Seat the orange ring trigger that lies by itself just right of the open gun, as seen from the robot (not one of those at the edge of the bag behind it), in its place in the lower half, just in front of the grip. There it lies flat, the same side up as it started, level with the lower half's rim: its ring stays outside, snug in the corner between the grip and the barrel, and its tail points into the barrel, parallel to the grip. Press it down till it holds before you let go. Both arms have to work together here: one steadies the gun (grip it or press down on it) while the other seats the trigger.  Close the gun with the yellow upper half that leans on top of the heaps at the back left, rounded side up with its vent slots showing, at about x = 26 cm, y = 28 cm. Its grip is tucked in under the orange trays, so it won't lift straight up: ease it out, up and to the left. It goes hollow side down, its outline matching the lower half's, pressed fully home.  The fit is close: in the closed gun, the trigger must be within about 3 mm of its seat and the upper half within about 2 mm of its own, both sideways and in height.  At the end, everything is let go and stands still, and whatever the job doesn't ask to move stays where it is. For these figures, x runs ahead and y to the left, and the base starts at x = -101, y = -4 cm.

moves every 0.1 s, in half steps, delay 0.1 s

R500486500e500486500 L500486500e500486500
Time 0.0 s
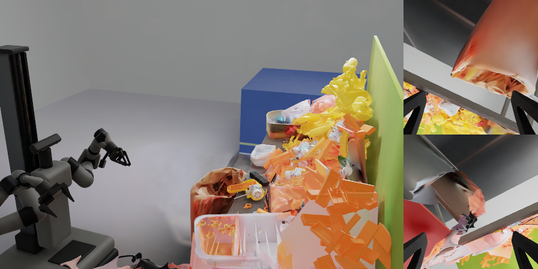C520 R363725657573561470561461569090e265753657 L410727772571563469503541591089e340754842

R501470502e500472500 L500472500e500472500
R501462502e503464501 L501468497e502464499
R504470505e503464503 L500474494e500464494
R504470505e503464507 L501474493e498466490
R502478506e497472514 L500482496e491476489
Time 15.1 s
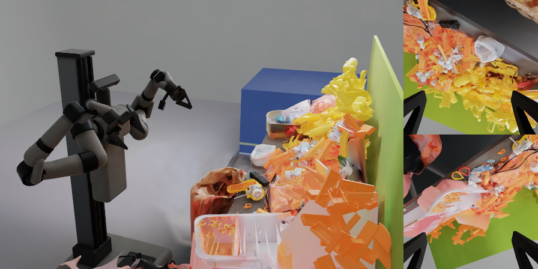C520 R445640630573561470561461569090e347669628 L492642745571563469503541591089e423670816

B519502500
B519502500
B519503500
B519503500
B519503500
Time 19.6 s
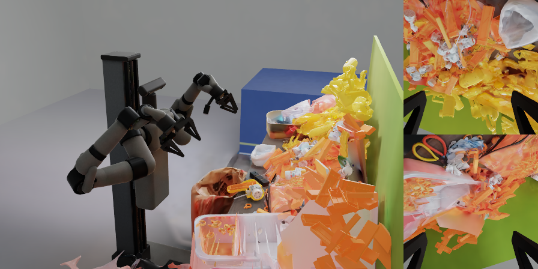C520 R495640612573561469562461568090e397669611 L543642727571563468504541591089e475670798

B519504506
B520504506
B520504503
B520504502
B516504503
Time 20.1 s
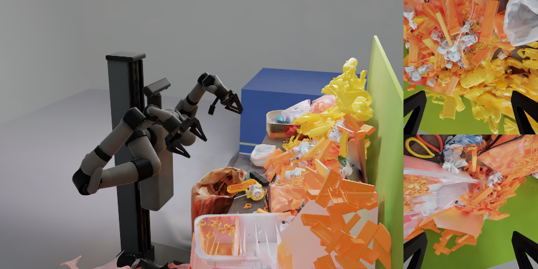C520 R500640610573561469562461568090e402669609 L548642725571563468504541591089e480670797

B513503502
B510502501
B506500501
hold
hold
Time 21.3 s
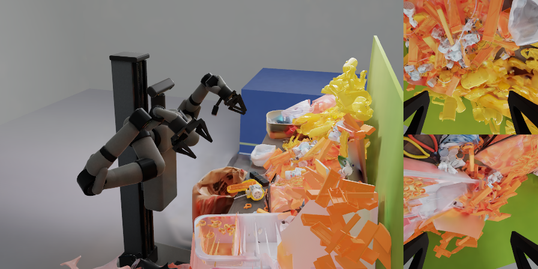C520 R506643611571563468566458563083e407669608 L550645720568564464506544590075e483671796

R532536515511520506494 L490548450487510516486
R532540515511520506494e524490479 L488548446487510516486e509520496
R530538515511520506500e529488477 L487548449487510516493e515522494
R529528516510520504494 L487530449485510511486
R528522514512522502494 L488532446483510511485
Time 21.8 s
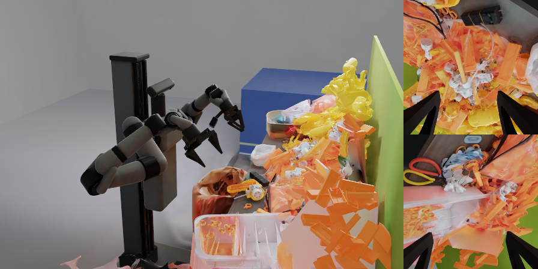C520 R514652615562570464577454544074e412665603 L548658707555568451507554584053e483673796

R530536515511520506500 L490540450487510514492
R531548517515518509494 L486552445492510516486
R532546519514520507494 L487550445489510515486
R530542520512518508500 L486550445489512515493
R528542521512518508493 L486550447489512515486
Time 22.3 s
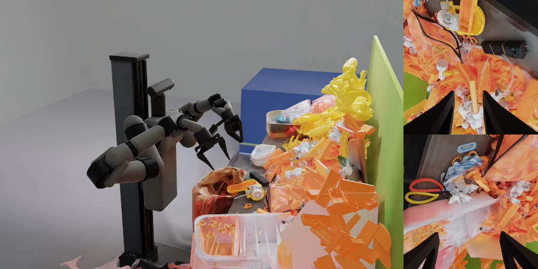C520 R521660619552576462585453523064e421657599 L545668694541568439505565576029e485671796

R530544520513520505493 L487556443487512516486
R529544518511518506500 L486556445489512515493
R529542516511518506494e561470490 L486558445489512515486
R528540514513520505494e559462497 L485558443487512516486
R527530517510518502500 L483556444487512514500
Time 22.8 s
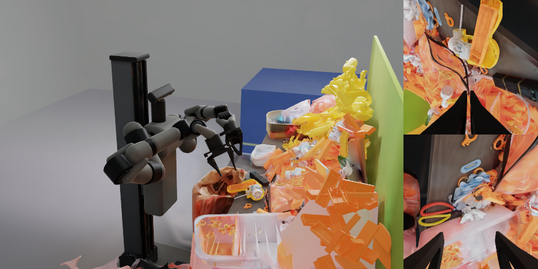C520 R528670622540585464590457499050e436650595 L543679681526565428503574568000e494672795

R531536522512522503500 L489536468492508508500
R532550519518530507500e573446513 L495520489
R530552520519530509496e574442516 L499506498
R532536519517528504500 L499504498
R531532517519528503495 L499504498
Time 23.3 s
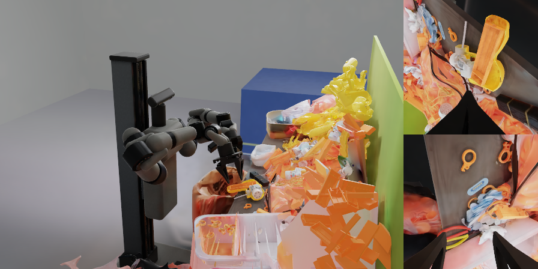C520 R536678626529590468588462471046e452640598 L541683677521563426503576565000e498674794

R527544517521530509500
R523550519522530510500e564494519
R524548516521530509500e562498517
R515530509511518506500
R514526507509514505496
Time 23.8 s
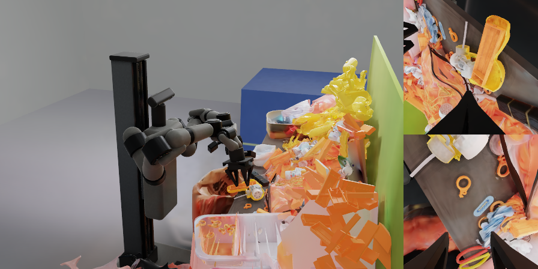C520 R542686630518596478579473446044e466638602 L541683677521563425502576565000e498674794

R513530510513518505500
R515532511513520505500
R507522506506512504500e520490511
R507514501503510503500
R510508504507510501500
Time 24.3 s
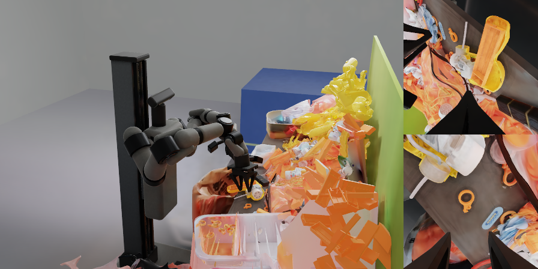C520 R544691632512598485573481434039e472638604 L541683677521563425502576565000e498674794

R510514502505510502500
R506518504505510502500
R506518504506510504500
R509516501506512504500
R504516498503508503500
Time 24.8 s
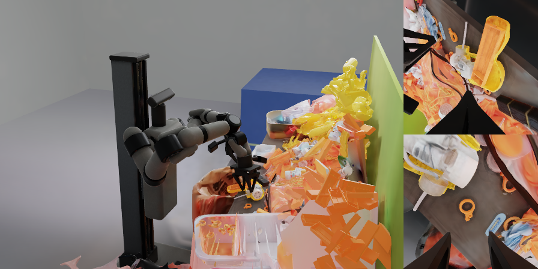C520 R546693633510599490567486427039e474638606 L541683677521563425502576565000e498674794

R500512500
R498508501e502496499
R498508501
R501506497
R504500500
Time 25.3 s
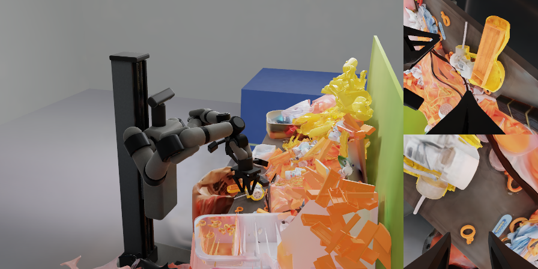C520 R546695632508599490565487425039e475638606 L541683677521563425502576565000e498674794

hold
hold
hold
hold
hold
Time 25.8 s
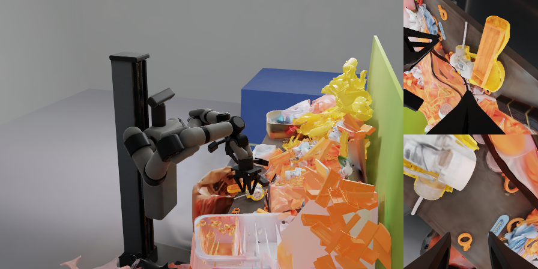C520 R546694633508599490566487426039e475637606 L541683677521563425502576565000e498674794

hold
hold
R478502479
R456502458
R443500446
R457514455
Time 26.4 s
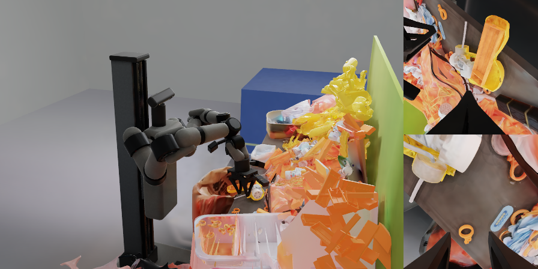C520 R539695627508599490566487426039e469637603 L541683677521563425502576565000e498674795

R470530469e459504480
R479532481e476496490
R486530493
R502520499
R501528502
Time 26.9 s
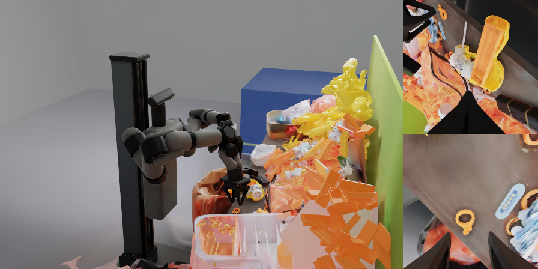C520 R536701622509599489566485426039e463636600 L541683677521563425502576565000e498674795

R496532502e503496501
R497524503e500484504
R497510499
R499508503
R498516501
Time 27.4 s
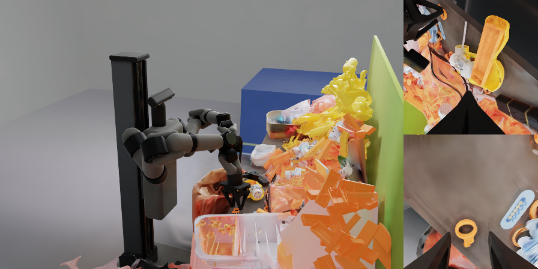C520 R535705622509599490565487425039e463636600 L541683677521563425502576565000e498674795

R496520502e502490504
R494522502e502484506
R494514500
R498506501
R496506500
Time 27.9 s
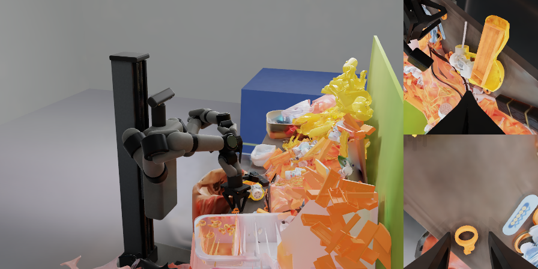C520 R536707623509599490566487426039e463634601 L541683677521563425502576565000e498674795

R496506500
R496506502
R496506502
R496504502
R497504499
R497504499
R498504501
R498504501
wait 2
R500502500500500500495
R500502500500500500495
R500502500500500500490
R500502500500500500490
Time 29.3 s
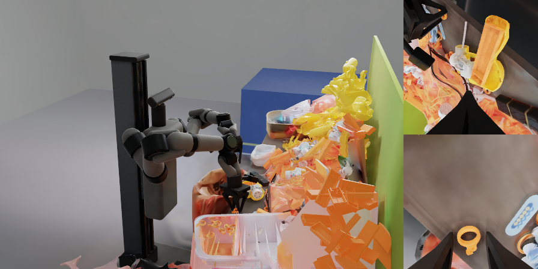C520 R535708623509599490566487426031e463634601 L541683677521563425502576565000e498674795

R502502499500500500490
R502502499500500500490
R502502499500500500490
R501502497500500500495
R501502497500500500495
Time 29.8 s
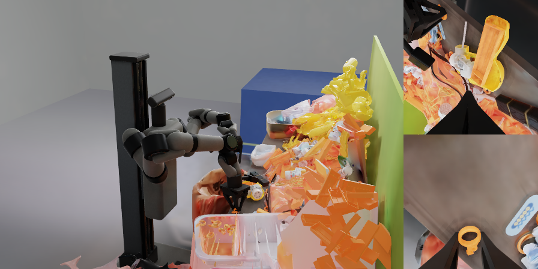C520 R535708623509599490566487426023e463634601 L541683677521563425502576565000e498674795

R500502500500502500495
R500502500500502500505
hold
hold
hold
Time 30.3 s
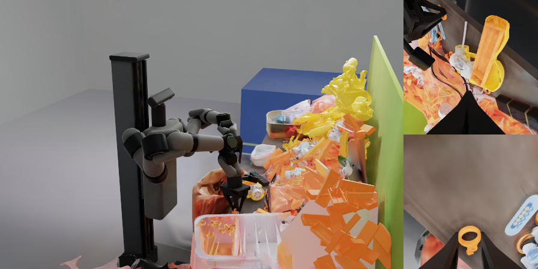C520 R535708623509599490566487426023e463633601 L541683677521563425502576565000e498674795

R501470502
R500442500
R501448497
R505450496498498496500
R500448500e481450523
R504456505497482497500e474448522
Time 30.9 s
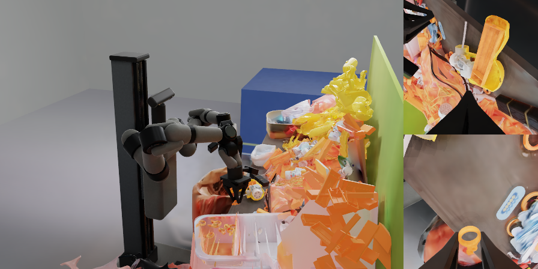C520 R535697623507599491566488426023e461627603 L541683677521563425502576565000e498674795

R506472515495466493500
R499494518495462498500
R500498515497464497500
R504496516496462495500
R502498516497462497500
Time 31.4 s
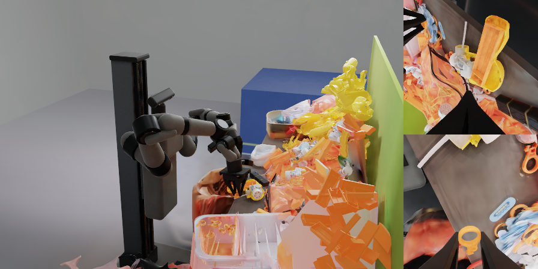C520 R536693627513599490584484448023e456621605 L541683677521563425502576565000e498674795

R501500517497464497500
R501498517498462496500e477522481
R502500516498462496500e476528480
R502500516498464496500
R498506520497462499500
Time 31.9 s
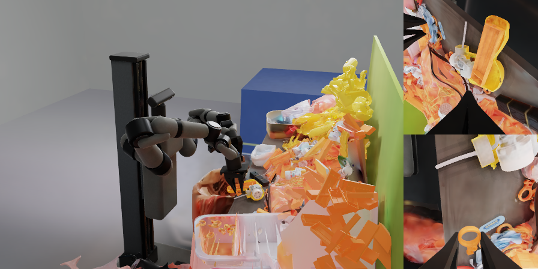C520 R538692631520598493596479483023e450624602 L541683677521563425502576565000e498674795

R499504518497462497500
R501502517497464497500e485536480
R501500517497464497500e487542479
R501504519499462498500
R502504516499464498500
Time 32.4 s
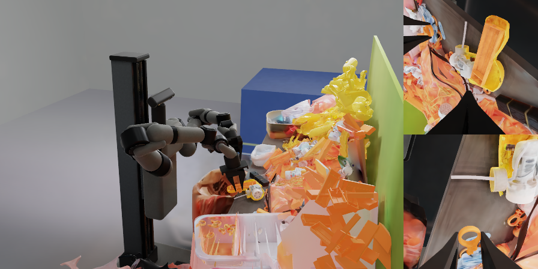C520 R538693636524597497596477517023e447630599 L541683677521563425502576565000e498674795

R502504514497464499500
R502504514497464499500e496540484
R502504514497464499500e498544484
R502504516499464498500
R502504514498464496500
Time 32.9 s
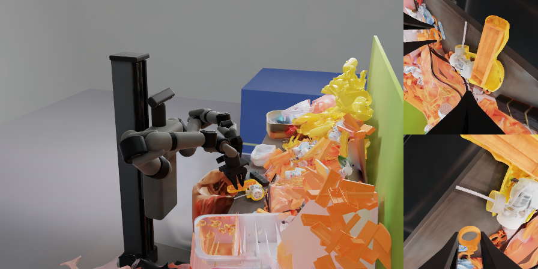C520 R539693641525597503584477549023e446635596 L541683677521563425502576565000e498674795

R502502514497464497500
R502502516497464497500
R506504515498464496500e513524495
R504508516497462497500e516526496
R502508516497462499500
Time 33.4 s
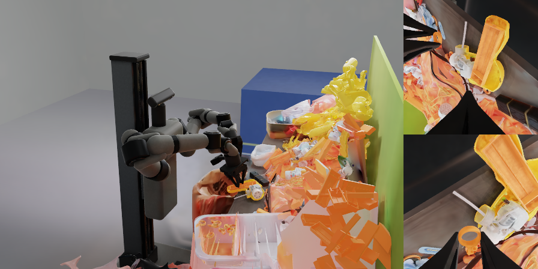C520 R540692645527596509563476574023e449637596 L541683677521563425502576565000e498674795

R501508519496462500500
R504504520497464497500
R503504518497464497500 L505522485
R503504518497462497500 L511542469
R505506517497462497500 L512556460e547494483
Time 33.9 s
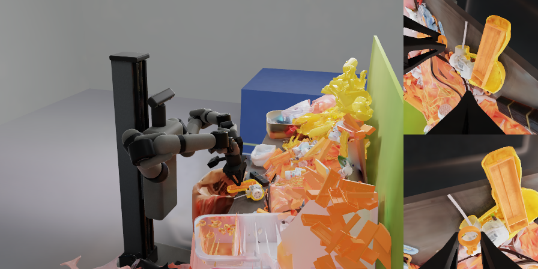C520 R540692649524596513534479591023e454638597 L543687675521563425502576564000e500673794

R502508521497462497500e528516510 L508552462
R501508513499478498500 L503536477
R498510512500480500500 L503532481
R501504513497474499500 L507530480
R503504512497476499500 L503530481
